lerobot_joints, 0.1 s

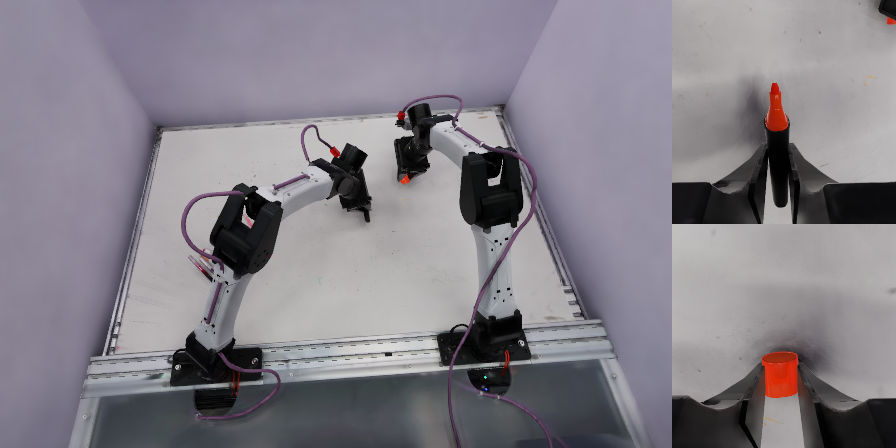R joints 9 134 108 -42 -7 5, 493 -200 19, 32 18 -93, 13 -98 -15, 25. L joints -40 130 101 -29 4 -46, 387 -73 35, 35 -39 -85, 1 -91 41, 15. Camera -137 27 889, 48 -2 -87, -7 -100 -2
{"right_j1.pos": 9.1, "right_j2.pos": 133.8, "right_j3.pos": 107.6, "right_j4.pos": -42.2, "right_j5.pos": -7.4, "right_j6.pos": 4.5, "right_grip.pos": 29, "left_j1.pos": -40.0, "left_j2.pos": 130.2, "left_j3.pos": 100.5, "left_j4.pos": -28.5, "left_j5.pos": 3.9, "left_j6.pos": -46.1, "left_grip.pos": 17}

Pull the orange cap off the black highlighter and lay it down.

{"right_j1.pos": 8.4, "right_j2.pos": 134.1, "right_j3.pos": 106.9, "right_j4.pos": -42.1, "right_j5.pos": -7.2, "right_j6.pos": 3.2, "right_grip.pos": 0, "left_j1.pos": -39.9, "left_j2.pos": 132.4, "left_j3.pos": 100.6, "left_j4.pos": -29.6, "left_j5.pos": 2.8, "left_j6.pos": -45.0, "left_grip.pos": 0}
